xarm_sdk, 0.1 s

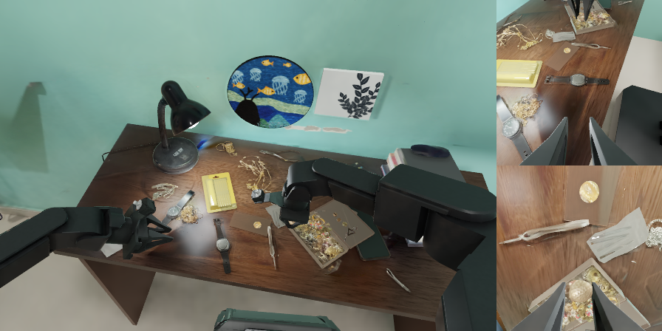R 494 -76 67, 0 -1 -100, 100 -7 0, 26. L 394 217 127, 29 -76 -58, -94 -35 -1, 22. Camera 35 25 811, 65 2 -76, 7 -100 3
right.set_servo_cartesian([493.7, -75.7, 67.2, -180.0, 0.4, 85.7])
right.set_gripper_position(218)
left.set_servo_cartesian([394.3, 217.5, 126.8, -178.6, -54.9, -70.9])
left.set_gripper_position(183)

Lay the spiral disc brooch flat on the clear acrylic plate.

right.set_servo_cartesian([502.4, -34.5, 71.2, -180.3, -0.6, 80.2])
right.set_gripper_position(177)
left.set_servo_cartesian([394.2, 217.5, 126.9, -178.5, -54.8, -71.0])
left.set_gripper_position(190)
